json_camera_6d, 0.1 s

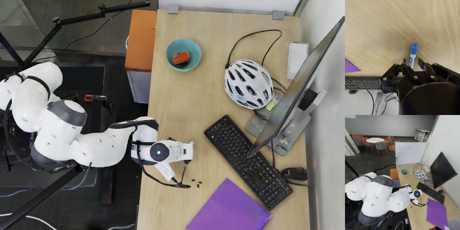R 49 160 1650, 28 8 96, -66 -71 25, 48. Camera 1619, 0 -34 -94
{"arm": {"position": [0.049, 0.160, 1.650], "rotation": [-0.698, 0.702, 0.142, -0.660, -0.707, 0.254], "gripper": 0.048}}

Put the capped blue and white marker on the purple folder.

{"arm": {"position": [0.049, 0.161, 1.650], "rotation": [-0.698, 0.701, 0.143, -0.659, -0.708, 0.253], "gripper": 0.044}}
